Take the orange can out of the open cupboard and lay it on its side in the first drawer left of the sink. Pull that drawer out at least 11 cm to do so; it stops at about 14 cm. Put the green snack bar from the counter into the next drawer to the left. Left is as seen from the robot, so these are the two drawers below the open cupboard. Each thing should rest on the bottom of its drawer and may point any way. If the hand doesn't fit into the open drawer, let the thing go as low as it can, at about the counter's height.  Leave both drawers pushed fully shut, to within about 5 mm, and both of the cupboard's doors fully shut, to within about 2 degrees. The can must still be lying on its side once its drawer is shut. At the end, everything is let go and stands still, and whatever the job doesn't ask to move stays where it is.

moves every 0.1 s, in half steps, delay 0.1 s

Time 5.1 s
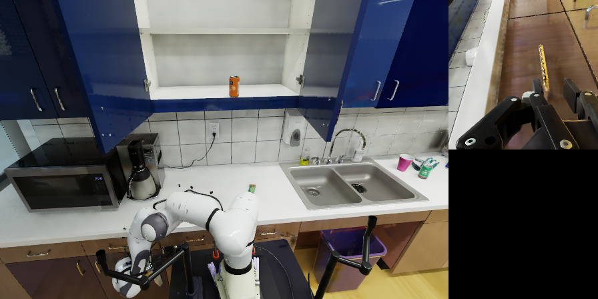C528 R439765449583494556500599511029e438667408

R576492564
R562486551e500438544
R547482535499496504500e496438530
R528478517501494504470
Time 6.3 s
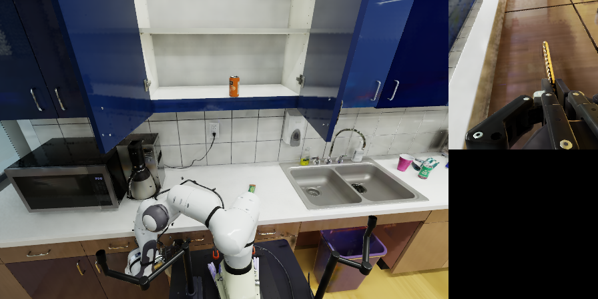C528 R449764459582495556499599510010e438660414

R513500496
R513500496
R516500475
R519500455
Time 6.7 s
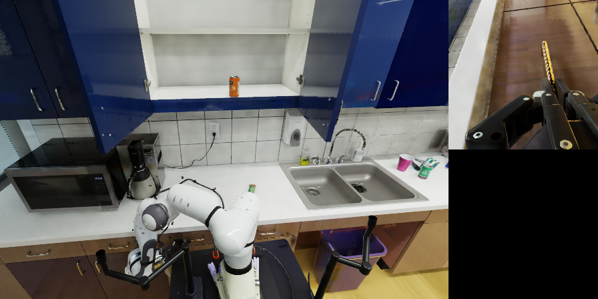C528 R449764459582496557499599510010e438659414

R523500417
R528500382
R530500355
R533500340e480494443
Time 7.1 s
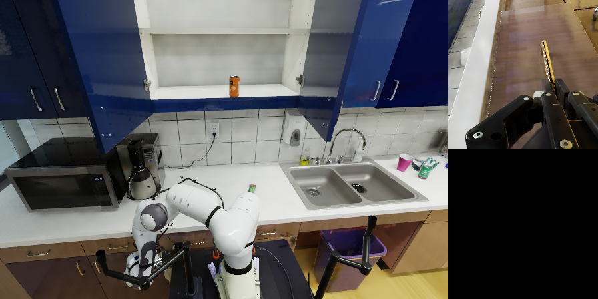C528 R450764449582496558498599510010e437658410

R532500352e480496441
R528500370
R526500399
R522500423
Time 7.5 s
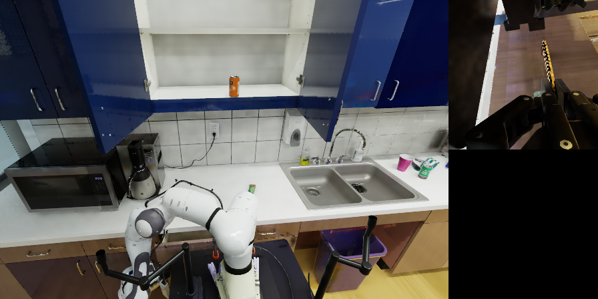C528 R452764429581495558498599510010e434657403

R521500447
R520500459501506498490
R519500470501506498490e499502488
R517500470501506498490e499502488
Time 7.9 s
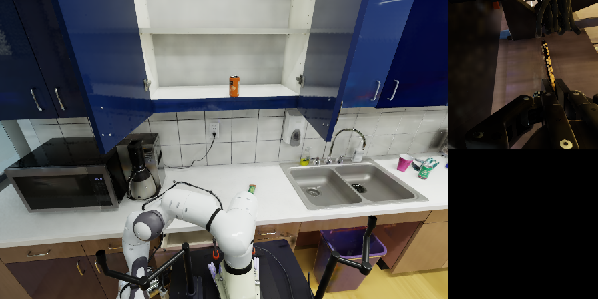C528 R452764425581496558498599510010e433656400

R517500470501506498490
R517500470499506498490
R517500470499506498490
R517500470499506498490
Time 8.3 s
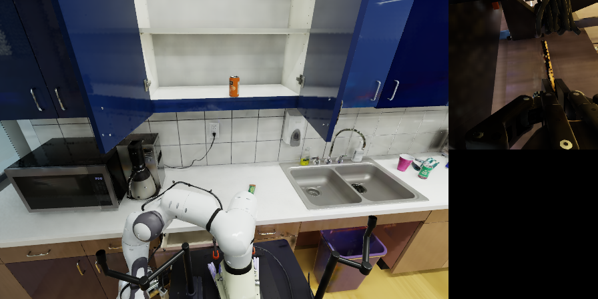C528 R452764425581496558497599511010e433656400

R517500470499506496490
R517500470499506496490
R517500470499506496490
R517500470499506496490
R517500470499506496490
R517500470499506496490
R517500470499506496490
R508500485499506496516
R500500500499506496516
R457504470499506496516
R408504444501504498507
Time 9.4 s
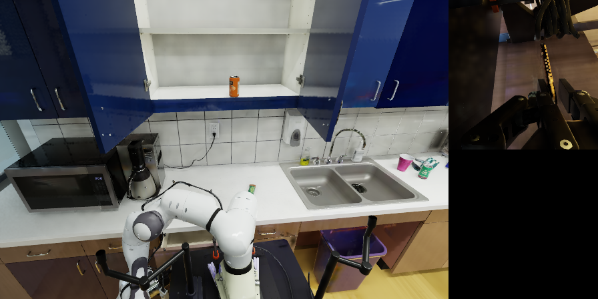C528 R453764425582496557497599510026e433657398

R365504415
R342504394500502492500e522626361
R368460418499502488500e509570390
R401418450499502488500
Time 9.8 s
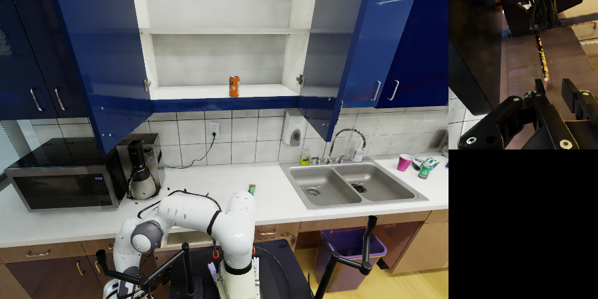C528 R434763414582498558494599511026e433660390

R442374493499504488500
R467340524497508490500
R485316544496510493500
R499302550494510493500e494310545
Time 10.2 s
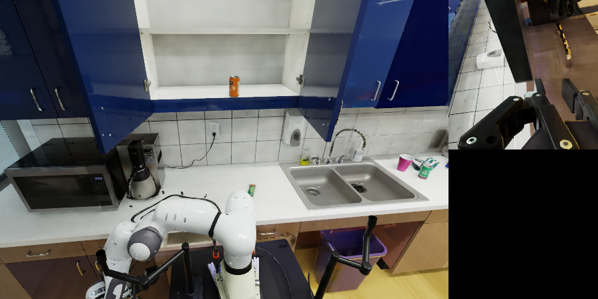C528 R426748414582496558495599514026e432652386

R529308559492510500500e513286556
R552318569490512509500
R585350582487516522500
R613376595488520532500
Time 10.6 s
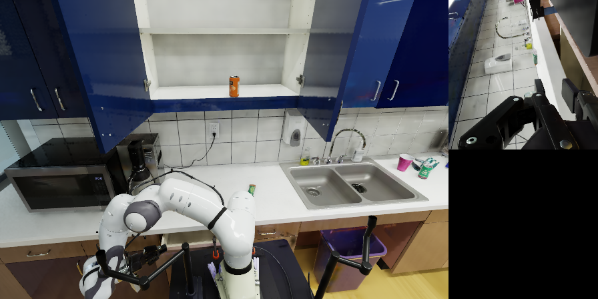C528 R429725424585502552490599512026e434626395

R631396601490524540500
R640406602491526544500
R639410599492526546500
R632412596492524548500
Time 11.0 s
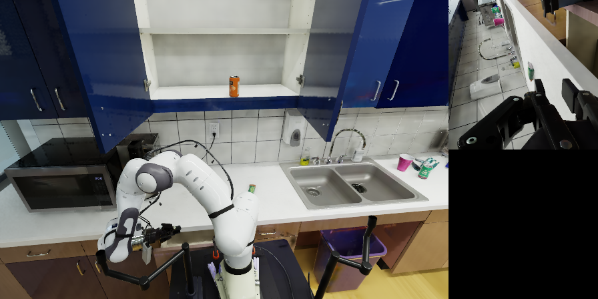C528 R448714441589522539471595512026e449598407

R625412594493522550500
R620412596493522550500
R614410599492518548500
R612410604490516548500
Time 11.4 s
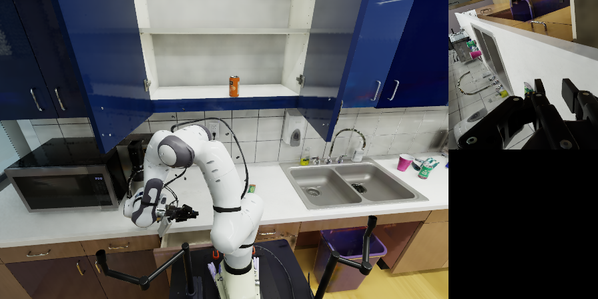C528 R468705456586545523450585518026e472578409

R610412607490514548500
R611414610492514548500
R613416608493512550500
R617420607496512553500
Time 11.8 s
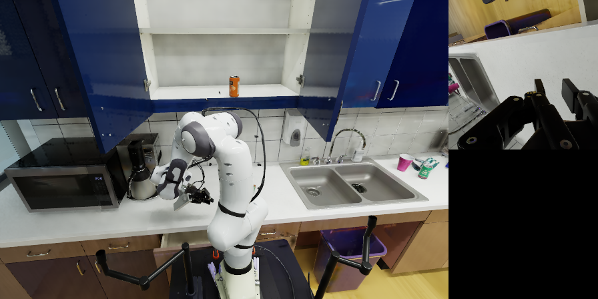C528 R486696471573567510433570525026e494566402

R618428596496510555500
R619436585497510557500
R615446570498508559500
R610456561500506560500
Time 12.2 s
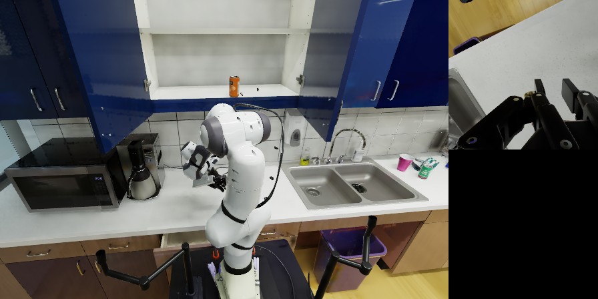C528 R505689484550587504418546534026e510562393

R608466547502504560500
R606474539504502559500
R605482527506500559500
R603490521510498558500
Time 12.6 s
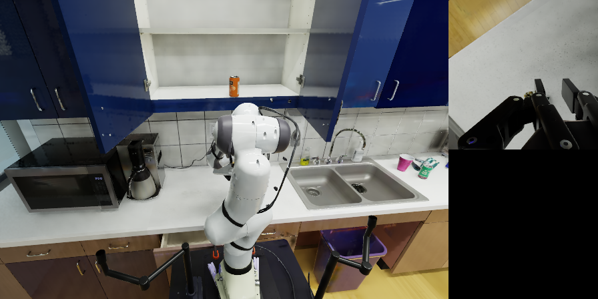C528 R522688490519598504411515543026e520562387

R601498512512496557500
R599504504514494558500
R596512494516492558500
R592516489518490557500
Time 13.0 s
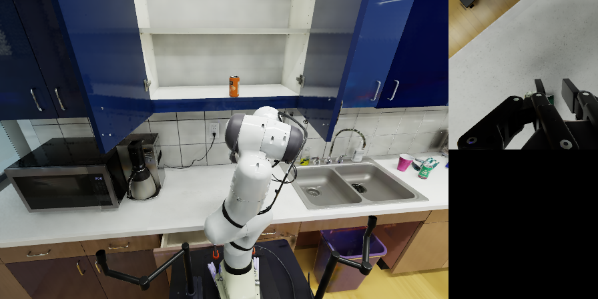C528 R538691488486598510415483549026e527563384

R587522486522488556500
R586526482523486554500
R582526480517484547500
R575510502518482528500e391516692
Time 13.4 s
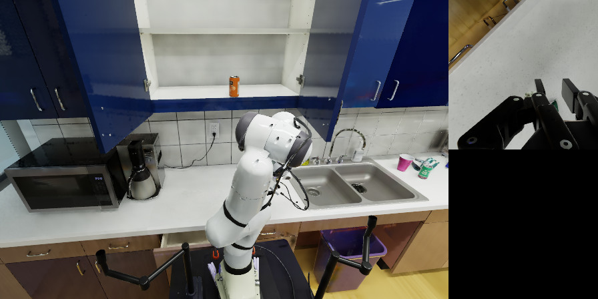C528 R548698479452585522430448549026e530564390

R589512507521482525500e388546742
R595526499521480530500
R600548481521480540500
R603564467522480548500
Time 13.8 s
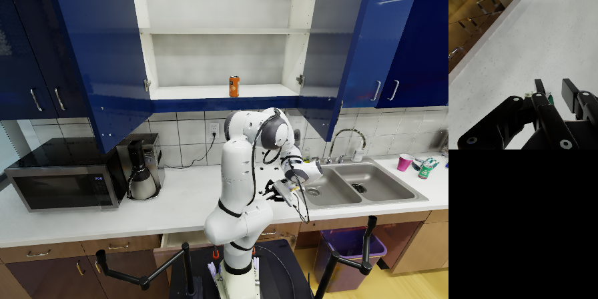C528 R559699475438571533443431543026e526570413

R600572464523480554500
R597574467526480557500
R591574471527480561500
R590582473530480562500
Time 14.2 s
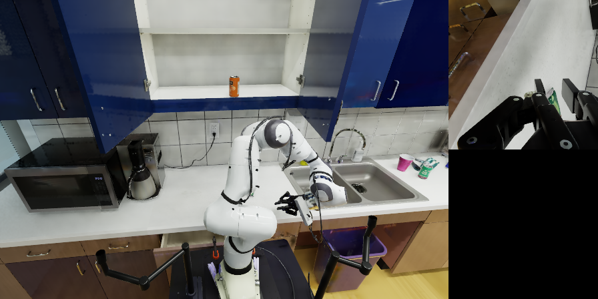C528 R574707465423549541464414536026e543590434

R588592474533480566500
R573620480531480560500
R560646485531480554500
R531666500525480539500e615748452
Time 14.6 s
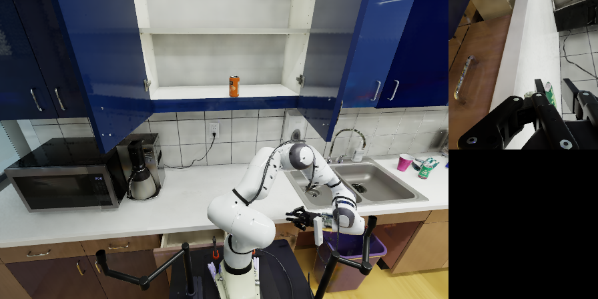C528 R586723459414523546490404528026e568617435

R506674513521478525500e576728452
R491664527519480516500
R487652537517480510500
R486630541514482506500
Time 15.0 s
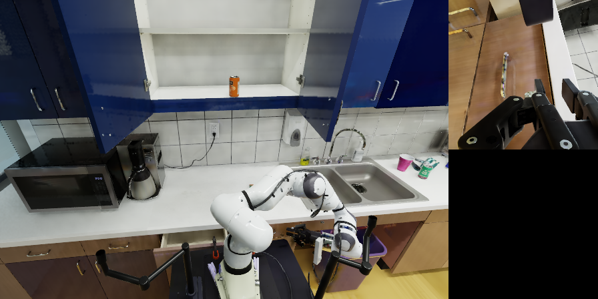C528 R587749458412513545497403523026e579644429

R485612544512484505500
R489570536512486505500e504602462
R493536529512488505500e506570467
R498508521512490505500
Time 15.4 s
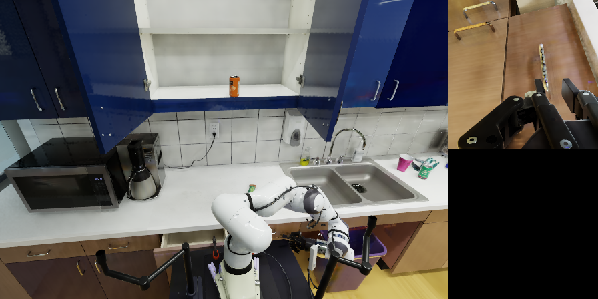C528 R585763462411512543497403522026e580657426

R500494515512490505500
R497492511509488504500
R491492513510488506500
R491494513509488504500
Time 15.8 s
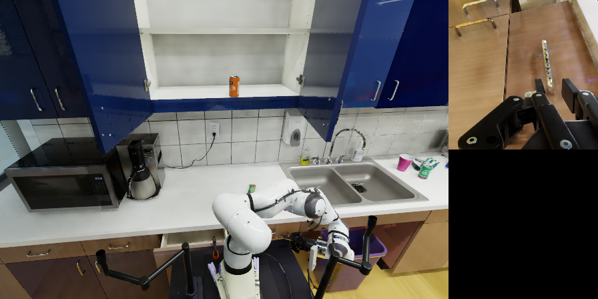C528 R585764462410511543498402521026e581660424

R497492511509492504500
R505492509506494500500
R508492506
R509492504
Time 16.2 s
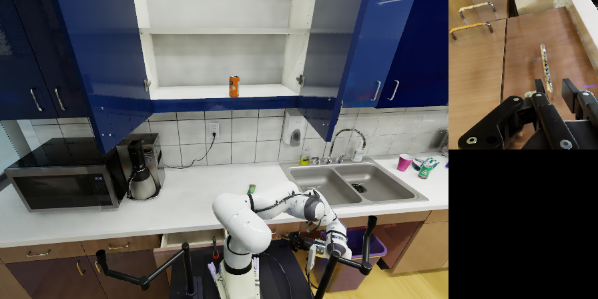C528 R584763463409508540499402518026e580662423

R507494502
hold
hold
hold
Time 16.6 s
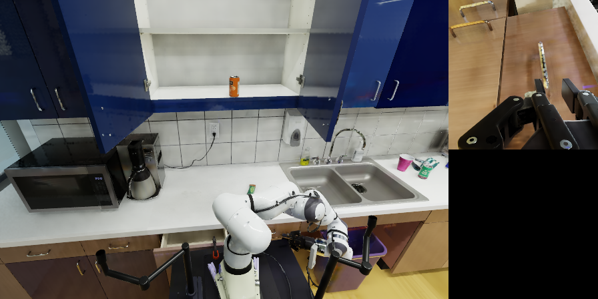C528 R585763463408508539498402517026e580662424

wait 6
R468502519
R438506538
R422506548
R420506555
R436502545503502495500e486450539
